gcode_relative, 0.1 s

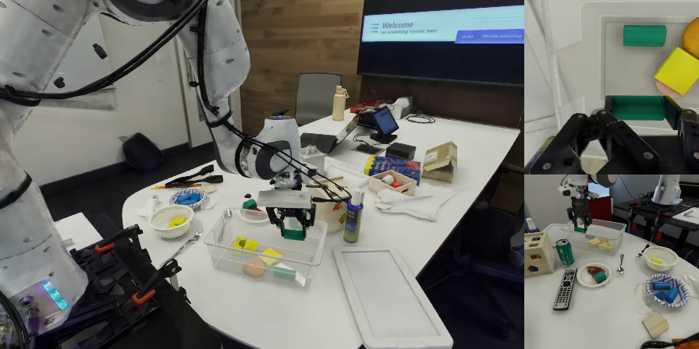R 555 -172 106, 5 -12 -99, -44 89 -13, 60. Camera 13 -581 631, 64 63 -44, 69 -72 -2

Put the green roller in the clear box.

G91 G1 X-0.2 Y0.0 Z-7.4 A0.0 B0.0 C0.0 S19.8
